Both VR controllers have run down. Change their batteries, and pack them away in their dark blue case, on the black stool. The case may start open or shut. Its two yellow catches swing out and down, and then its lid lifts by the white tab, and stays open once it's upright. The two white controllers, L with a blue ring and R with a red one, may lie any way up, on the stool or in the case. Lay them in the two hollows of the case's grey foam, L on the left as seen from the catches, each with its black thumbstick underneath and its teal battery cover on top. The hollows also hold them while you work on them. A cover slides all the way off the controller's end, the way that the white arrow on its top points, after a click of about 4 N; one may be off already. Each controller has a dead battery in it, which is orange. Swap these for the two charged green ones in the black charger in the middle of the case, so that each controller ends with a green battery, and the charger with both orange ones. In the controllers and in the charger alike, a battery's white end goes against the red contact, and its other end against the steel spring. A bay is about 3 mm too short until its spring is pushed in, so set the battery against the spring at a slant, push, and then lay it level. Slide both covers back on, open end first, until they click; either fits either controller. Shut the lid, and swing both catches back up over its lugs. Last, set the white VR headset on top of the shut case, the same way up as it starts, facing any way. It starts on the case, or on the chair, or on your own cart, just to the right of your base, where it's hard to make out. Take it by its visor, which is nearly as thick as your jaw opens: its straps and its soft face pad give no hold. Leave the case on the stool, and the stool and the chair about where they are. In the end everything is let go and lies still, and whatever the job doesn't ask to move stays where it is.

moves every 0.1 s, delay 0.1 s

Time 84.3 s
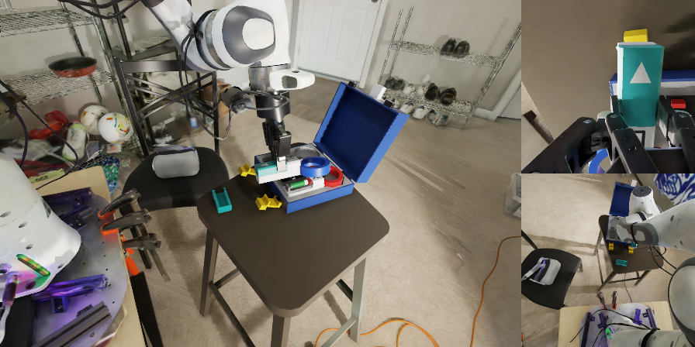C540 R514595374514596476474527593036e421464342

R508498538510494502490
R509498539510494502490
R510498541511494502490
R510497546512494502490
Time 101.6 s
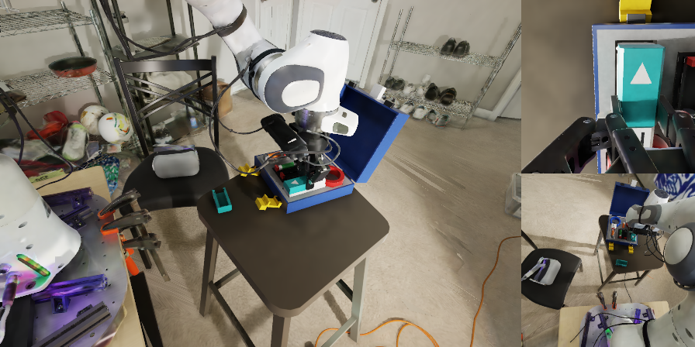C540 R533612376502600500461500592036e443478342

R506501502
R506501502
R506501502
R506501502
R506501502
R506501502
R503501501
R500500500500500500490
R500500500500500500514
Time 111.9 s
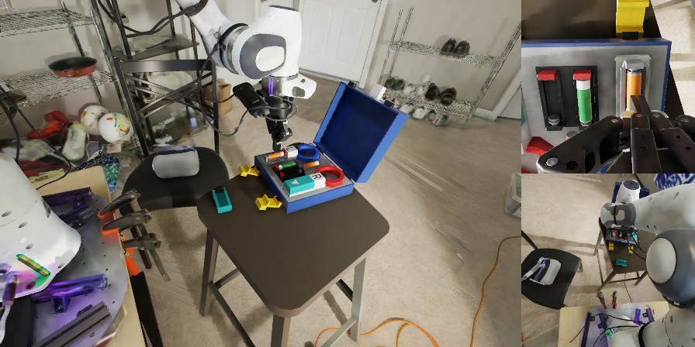C540 R515607407503600500462501592000e434474351

R492492498
R493492499
R494494500
R496496500
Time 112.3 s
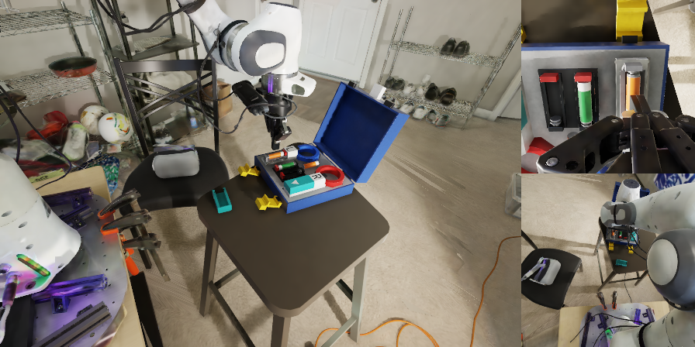C540 R514605407501600499462501592000e433473351

R498499499
hold
R499502499
hold
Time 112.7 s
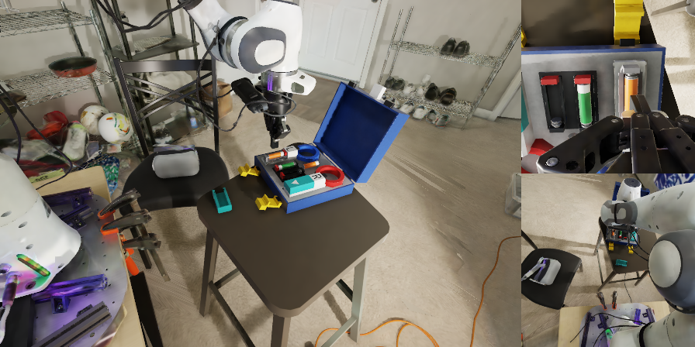C540 R513605406500600499463501593000e433473350

hold
hold
hold
hold
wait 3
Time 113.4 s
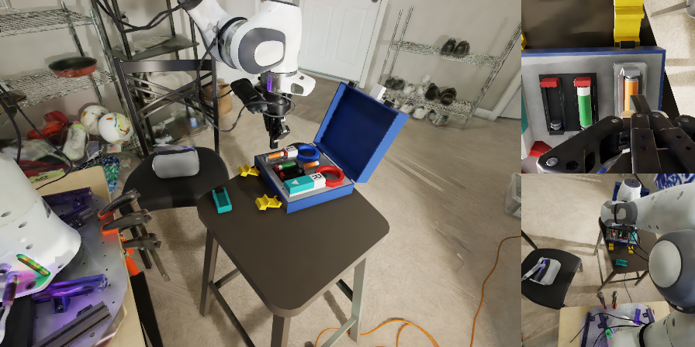C540 R513605406500600499462501593000e433473350

hold
hold
hold
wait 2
R502500501500500499523
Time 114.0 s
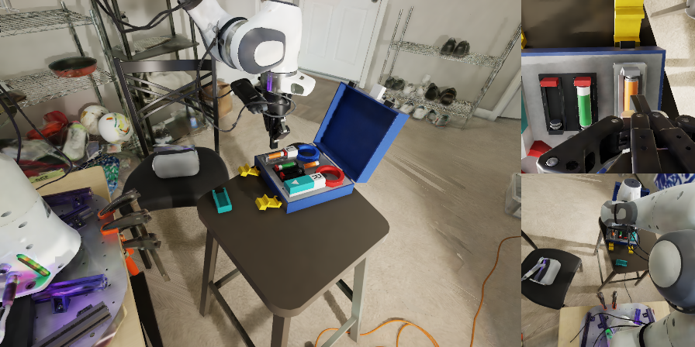C540 R513605406500600499462501592000e433473350

R502500501500500499523
R501500501500500499520
R501500500500500500511
hold
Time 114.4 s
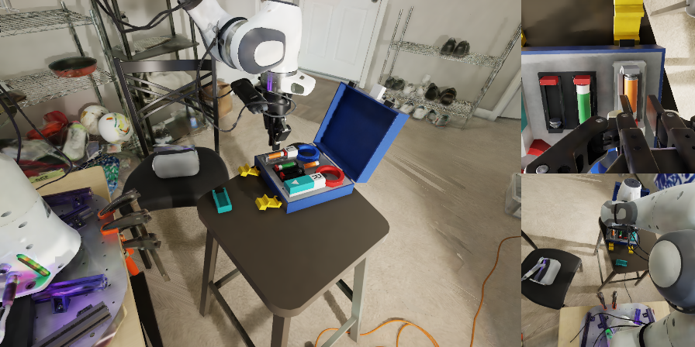C540 R513605406501600500462501592023e433473350

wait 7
R502504501
R504507502
R505510503
R506512504500501500500
R506514504
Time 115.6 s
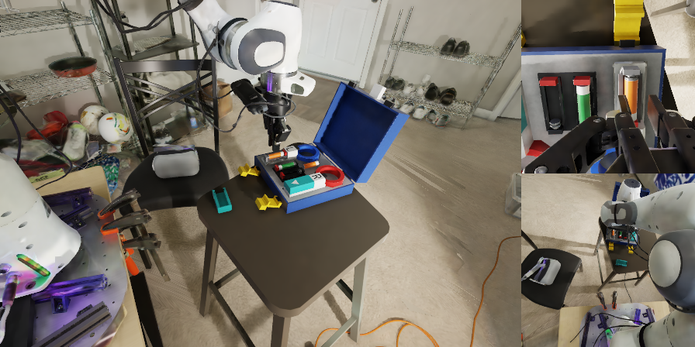C540 R513606406500600499462501592023e434473350

R506514504
R506514504
R506513504
R506512504
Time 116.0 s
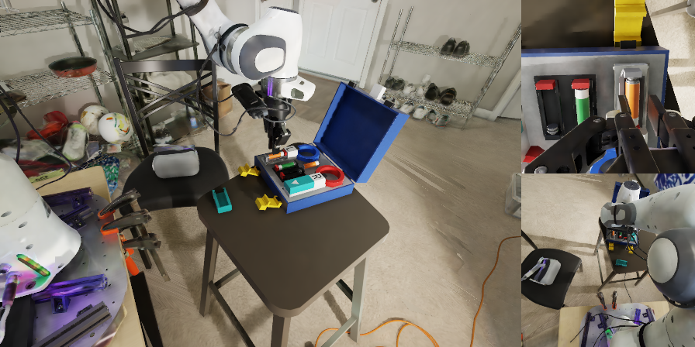C540 R513608406500600500462500593023e435474351

R506511504
R505511504
R505511504
R505509504
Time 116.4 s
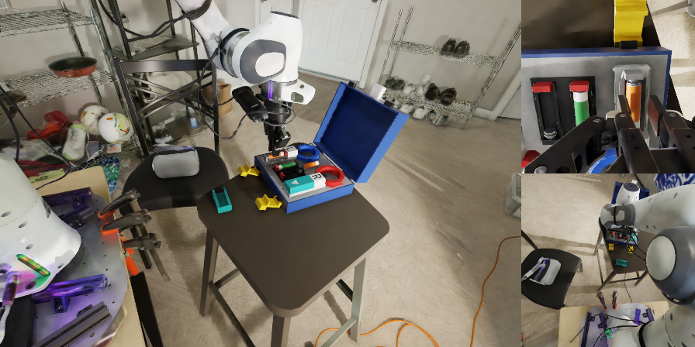C540 R513610407500600500462500593023e436475351

R505508504
R505506503
R505505503
R505505503
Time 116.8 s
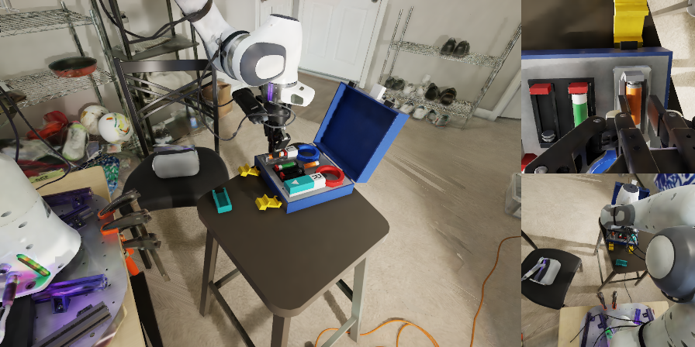C540 R513611407500600500462500593023e436476351

R505505503
R505505503
R504504502
R502502501
hold
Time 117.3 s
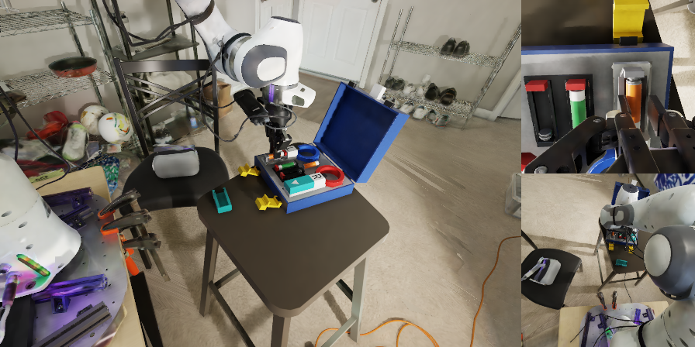C540 R514612408500600500462500593023e437477352

hold
hold
hold
hold
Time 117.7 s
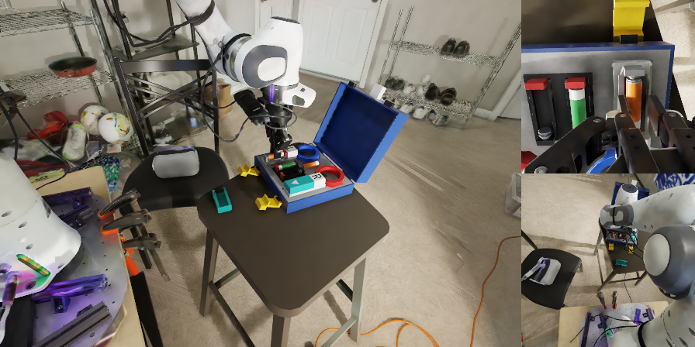C540 R515612407500600500462500593023e437477352

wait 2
R500499499
R500499498
R500499497
R500499497
R500499498
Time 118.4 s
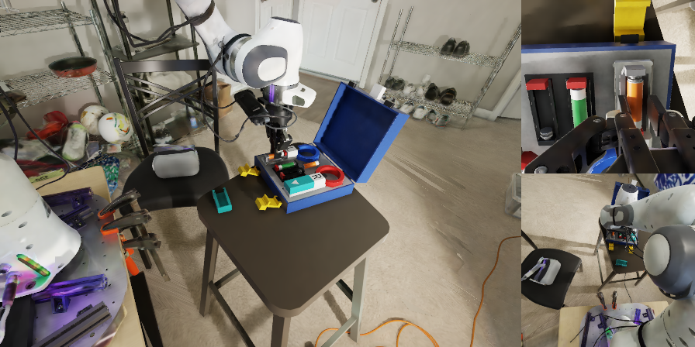C540 R515612407501600500463501593023e437477352

R500499498500500500477
R500499499500500500477
R499499499500500500480
R499499499500500500487
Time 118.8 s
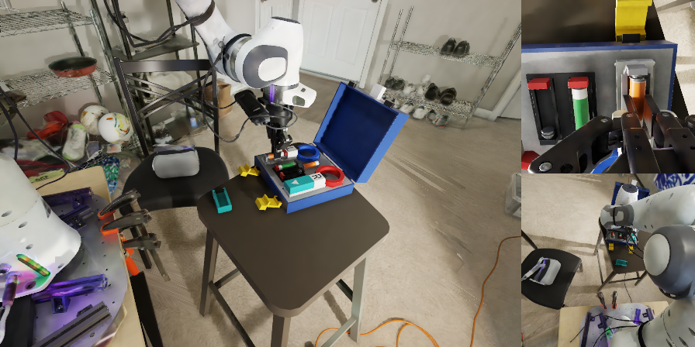C540 R515612407501600499463501593013e437477352

R499499499500500500487
R499499499500500500487
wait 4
R497499498
R495499498
R493499497
R492499496
R492499496
R492499496
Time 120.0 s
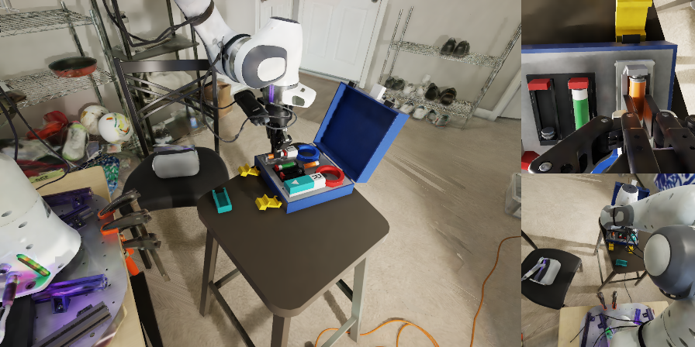C540 R515612407501600500463501593013e437476352

R493496496
R493492497
R494489497
R493488497
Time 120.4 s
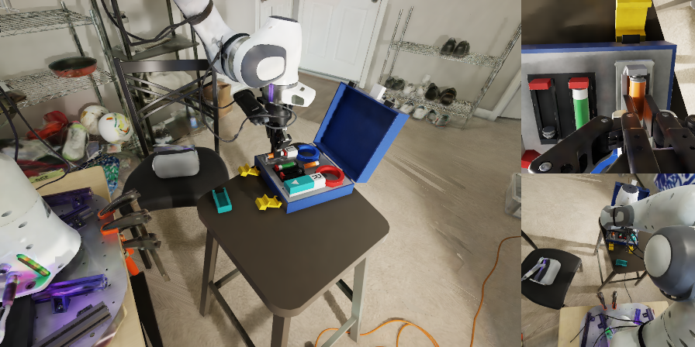C540 R515611407502600500463501593013e436476352

R493483497
R494478497
R493482497
R492487496499500503490
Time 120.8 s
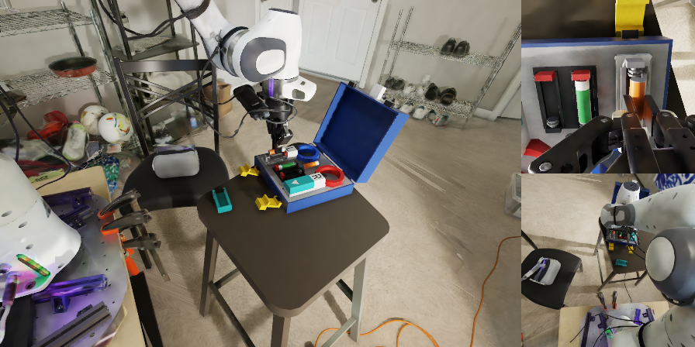C540 R516607407503600500463501593014e435474351

R491493497
R492497498499500503490
R492499498
R493499499
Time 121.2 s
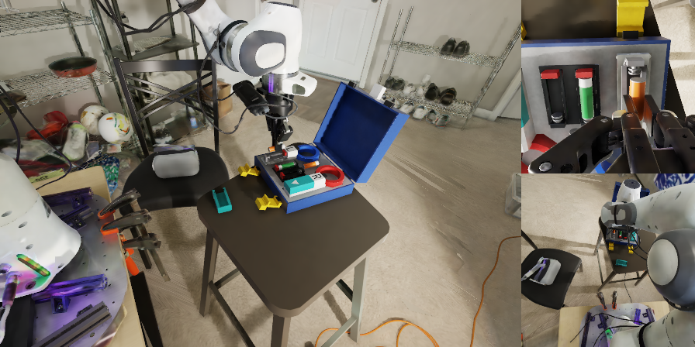C540 R515606406503600499463502593014e434473351

R494498500
R496497501
R498498501
hold
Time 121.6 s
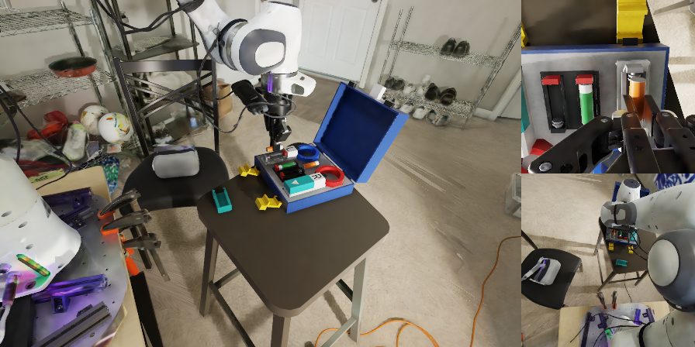C540 R514605406501600498462502593014e433473350

hold
hold
hold
hold
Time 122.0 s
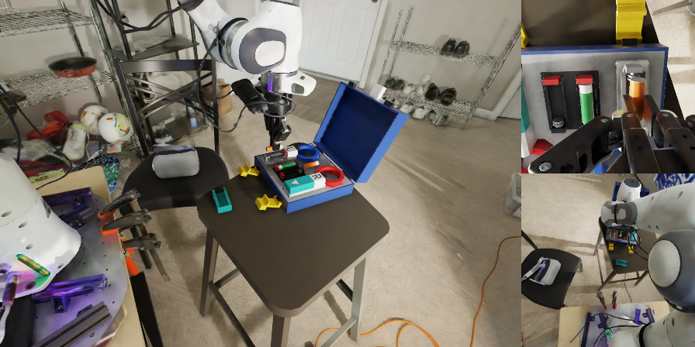C540 R513605406501600499463501593014e433473350

hold
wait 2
R502493497502485499490
R503486494504470499490
R506486490506454498490
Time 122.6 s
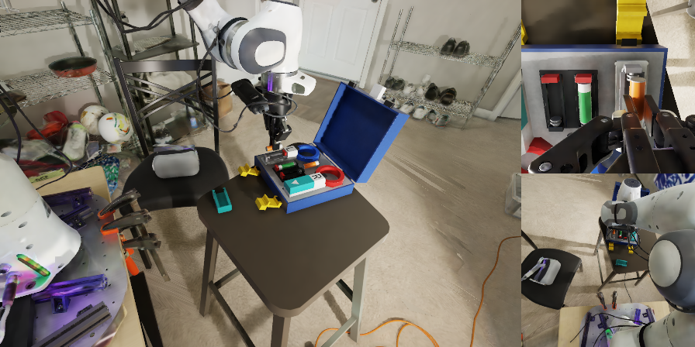C540 R513604406500600500453500588014e433472349

R506488489505461497490
R507493488506455496490
R505497493505464496490
R505499494507457496490
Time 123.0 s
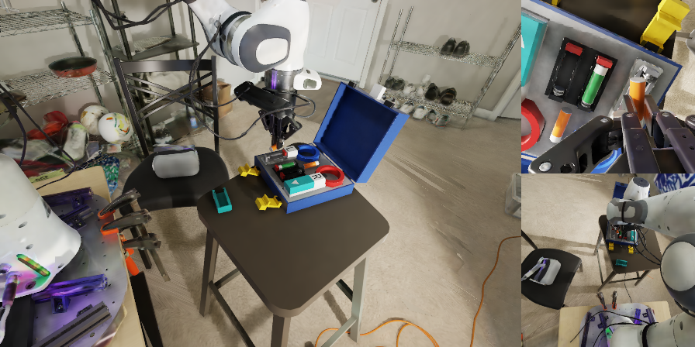C540 R515601402499600505420496560014e433471344

R505500496506465496490
R508499494507457496490
R508499495506465496490
R509500494508456497490
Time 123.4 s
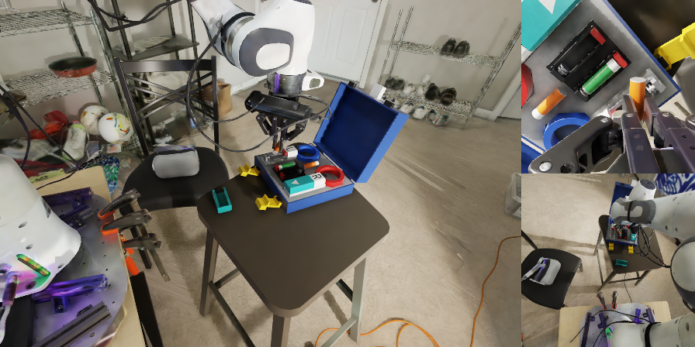C540 R516601400497599510403495524014e434470340

R508501496506465498490
R509503494507454499490
R510504492507445501490
R510503496507455502490
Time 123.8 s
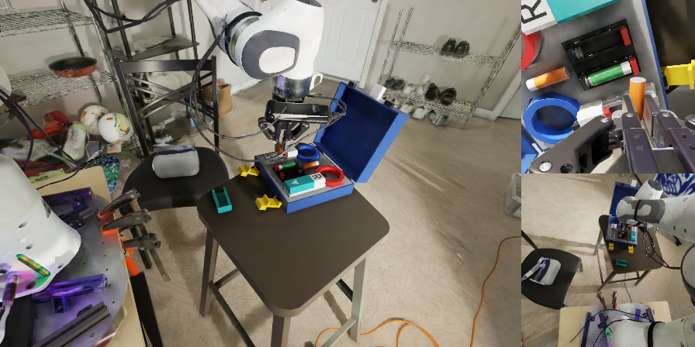C540 R516600397493599513402496479014e436471336

R515503495508450503490
R516504494508443504490
R518505492507434506490
R521506490506431507490
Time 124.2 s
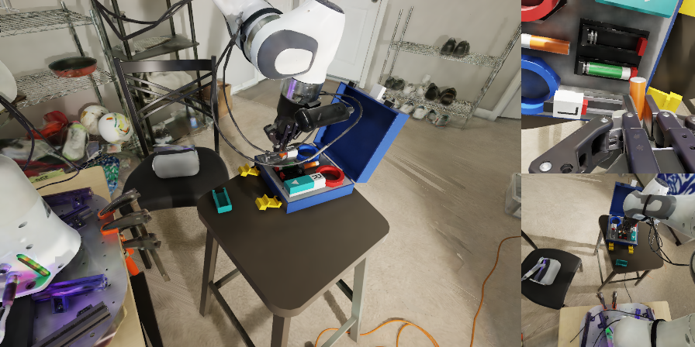C540 R516599394480597512430494429014e442475332

R523508490506430508490
R524510490506430508490
R524511489506431509490
R523516491505440508490
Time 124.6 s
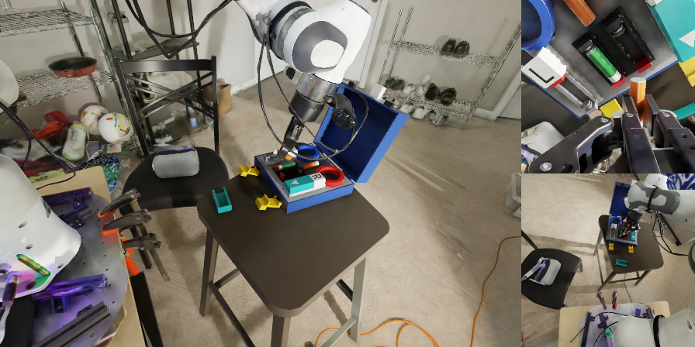C540 R518599389467594497496495400014e450483330

R522520493504449507490
R519524497502467504490
R516527500501482502490e524534496
R513525501500491500490e521531492
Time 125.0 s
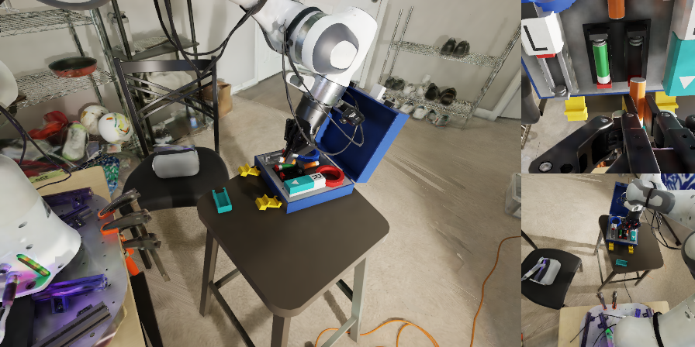C540 R520603387465593486536499407014e456490330

R512522500500496500490
R511517499
R511513498
R510509499
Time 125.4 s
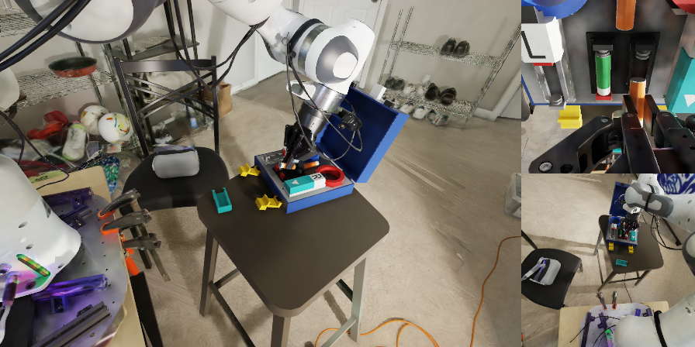C540 R521607387465592486539501408014e459495329

R509507500
R509507500
R507507500
R505507500
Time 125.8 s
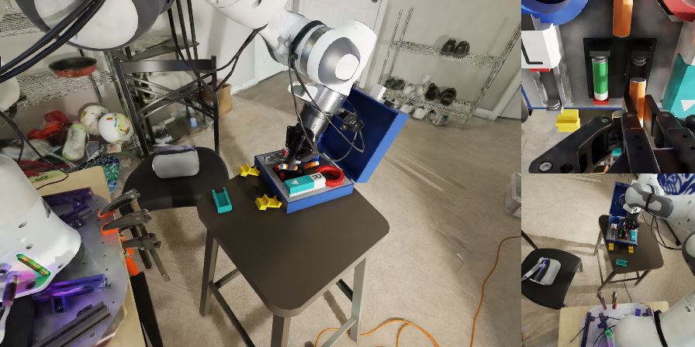C540 R523608387465593485540500408014e460496329

R503505501
R501502501
hold
R499498501
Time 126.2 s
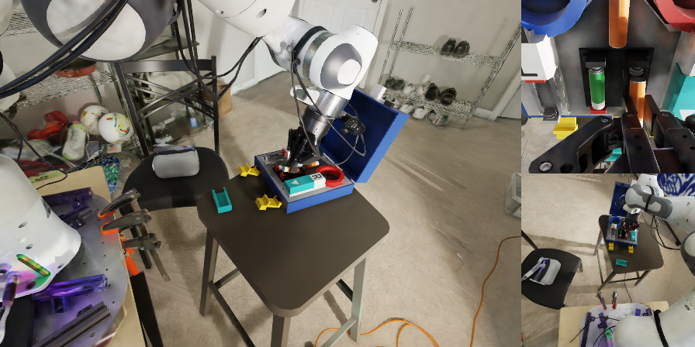C540 R523609387465593486539500408014e461498329

R499498500
R499498499
R499498498
R500499498
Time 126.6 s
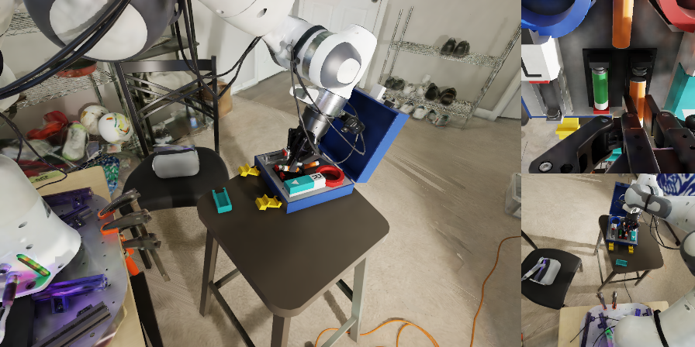C540 R523609388465593485539500408014e461498329

R500499498
R500500498
R500502498
R500503498
R500505498e505509490
R501505499e507513489
R502505501
R503506503
R505505504
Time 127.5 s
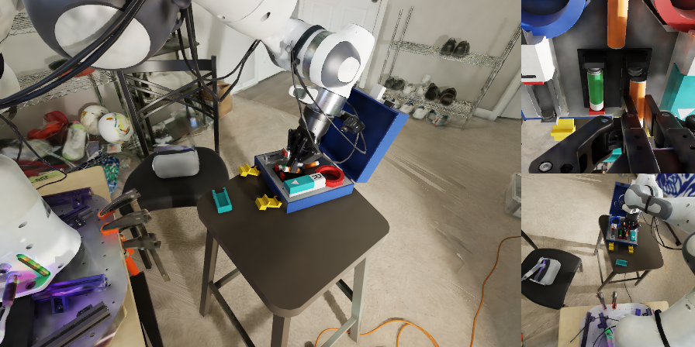C540 R524609387467593483540497408014e462500327

R506504505e509519492
R506504506e510521491
R504504506
R504506506503501501490
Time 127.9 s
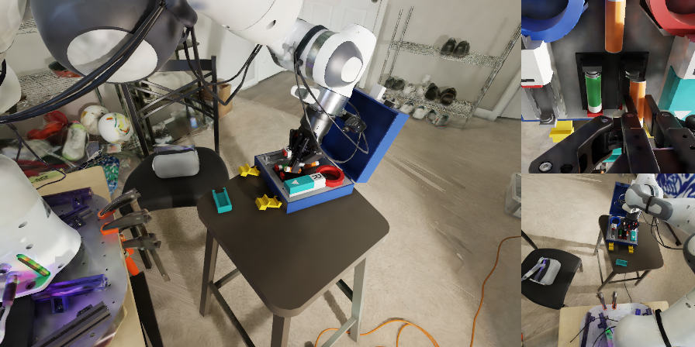C540 R525609387467592482540496408014e463502326

R504506505503501501490
R503505505503501501490
R503505505503501501490
R503505505503501500490
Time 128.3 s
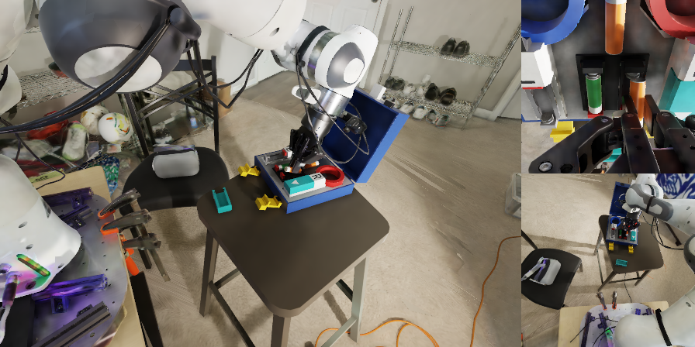C540 R525609387466592482540497408014e464503325

R502505504
R502504504
R502503503
R502502502
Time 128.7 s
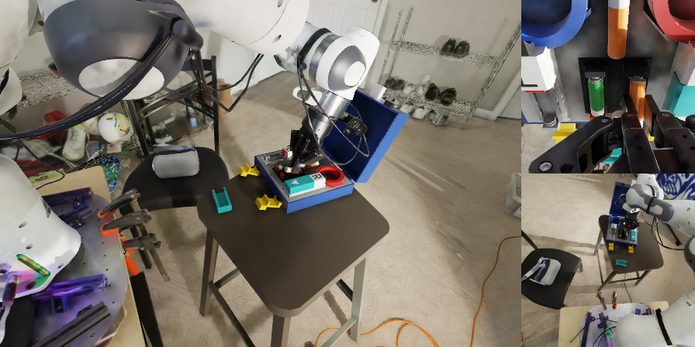C540 R525610388465592484539499408014e464505325

R502501502
R502500501
R502500501
R501501502502500495490
R500502502503500492490
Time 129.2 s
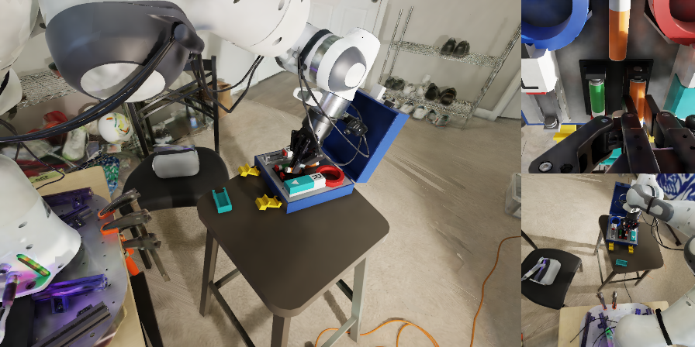C540 R526611388465593485539499408014e464505324

R499503501505500488490
R500503501506499485490e488479471
R500503500506499484490e487480471
R500503500506499485490
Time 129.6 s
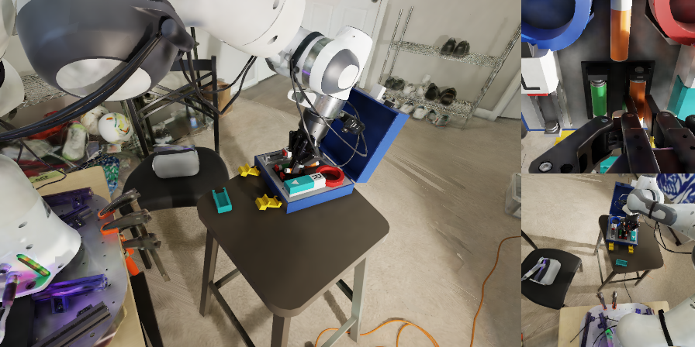C540 R525612388474596489539499408014e462502318

R500503500506499486490
R500502500505499486490
R500503500504499487490
R499503499504500487490
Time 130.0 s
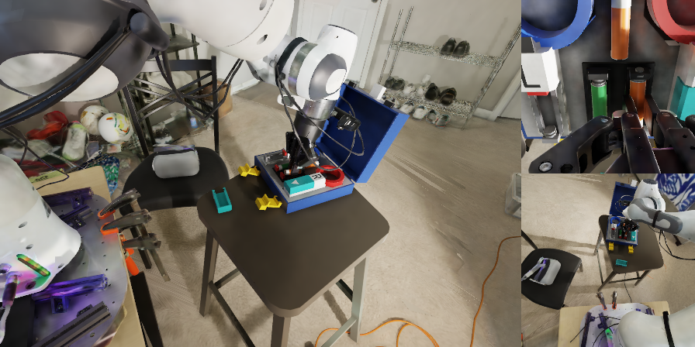C540 R525612388485599494539500408014e460499312

R499503499504500487490
R499503499504500487490e488485487
R498504498503499490490e491489490
R498504498502499492490
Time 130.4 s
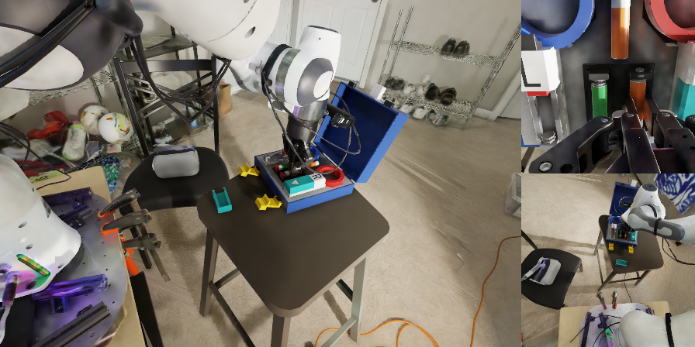C540 R525613388496600498539500408014e457496309

R498503498501500495490
R498503498501500497490
R498503498
R498503498
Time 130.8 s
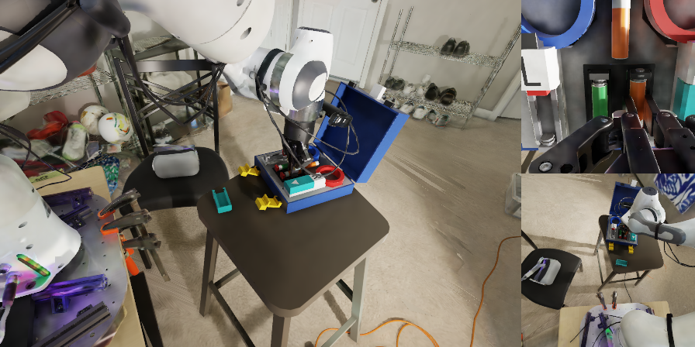C540 R525613389499600500539500408014e457495307

R498503498
R498503498
R498503498
R498503498
R498502498
R498501498
R498501498500500498514
R498501498500500498509
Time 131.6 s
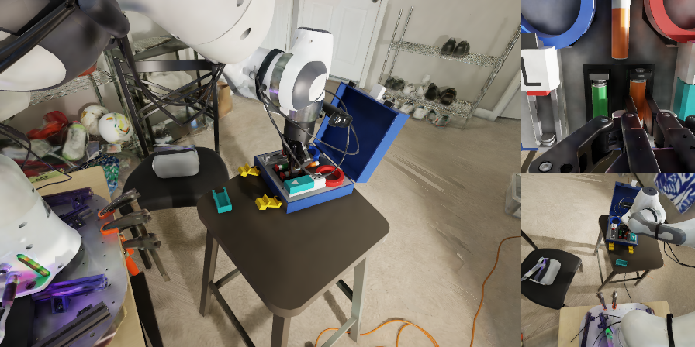C540 R525613388499600500539500408014e457495307

R498501498499500498509
R495502495
R494503493
R494503493
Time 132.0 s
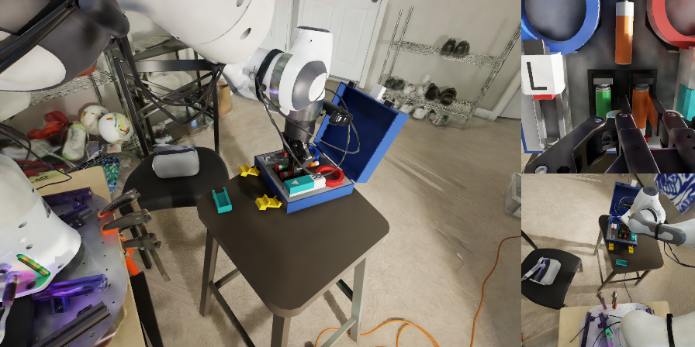C540 R526613390500600501539501408022e457495307

R496502493
R497500493
R498500494
R499500496
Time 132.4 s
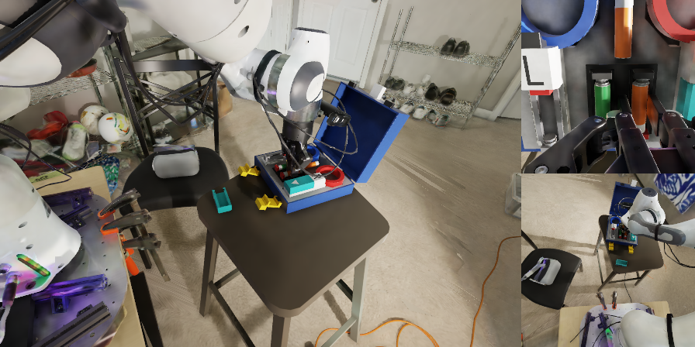C540 R525613388500600499539499408022e456494307

R500500498
hold
R500491501
R500481501
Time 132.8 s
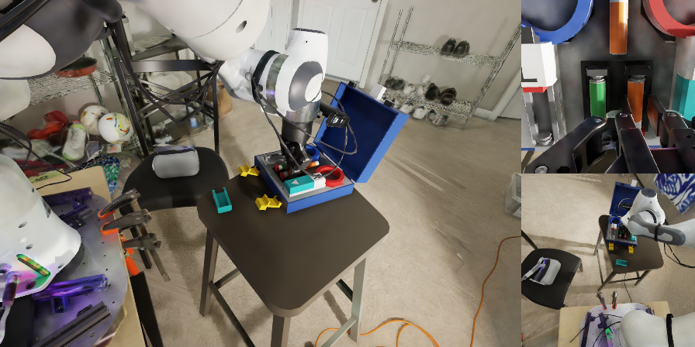C540 R525614388501600498539498408022e455493308

R499475505
R496471508
R492477513
R488485515
